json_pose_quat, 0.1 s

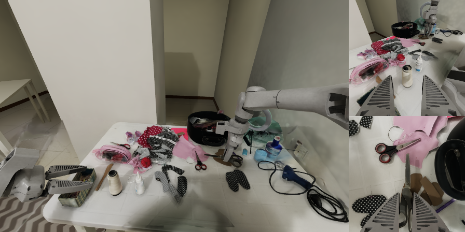R 441 -254 44, 2 9 -100, 97 -26 0, 33. L 209 349 171, 53 -63 -57, -76 -65 0, 79. Base. Camera -119 28 616, 87 0 -50, 1 -100 1
{"right": {"position": [0.441, -0.254, 0.044], "rotation": [0.027, -0.793, -0.607, -0.035], "gripper": 0.033}, "left": {"position": [0.209, 0.349, 0.171], "rotation": [0.195, 0.804, -0.373, 0.420], "gripper": 0.079}, "base": [0.000, 0.000, 0.000]}

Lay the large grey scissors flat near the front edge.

{"right": {"position": [0.435, -0.257, 0.045], "gripper": 0.000}, "left": {"position": [0.209, 0.349, 0.170], "rotation": [0.194, 0.805, -0.372, 0.419], "gripper": 0.080}}
